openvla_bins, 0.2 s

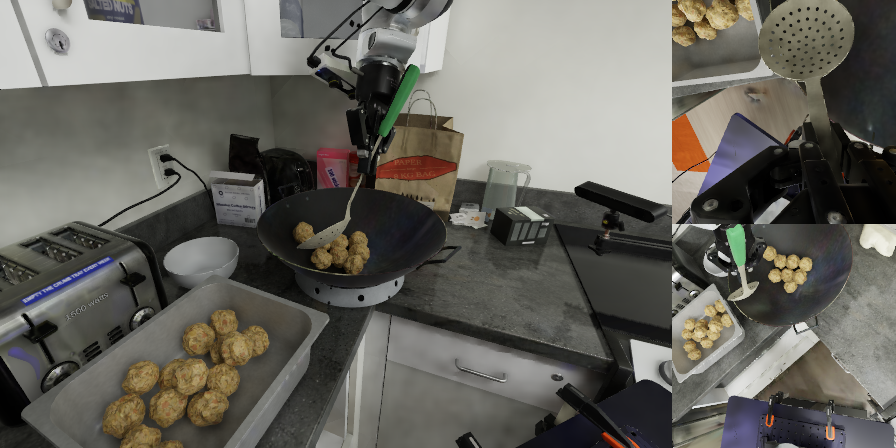R 54 -100 574, -13 99 6, 59 3 80, 17. Camera 492, 1 -89 -46

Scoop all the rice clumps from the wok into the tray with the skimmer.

144 132 145 136 133 120 0
